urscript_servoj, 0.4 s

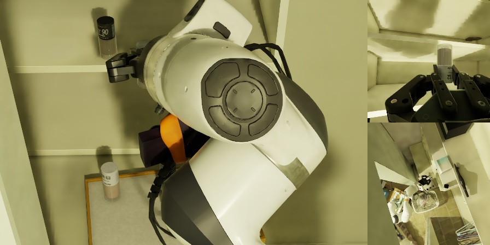R joints 0 57 110 -85 -92 127 36, 700 -348 1079, 84 -36 -41, 40 92 0, 27. Camera 169 65 1504, 57 -52 -63, -68 -74 -1
servoj([-0.0083, 0.9988, 1.9279, -1.4767, -1.6117, 2.2183, 0.6313])
rq_move(177)

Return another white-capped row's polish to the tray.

servoj([-0.1576, 0.9851, 1.9658, -1.7737, -1.6979, 2.2256, 0.8777])
rq_move(254)
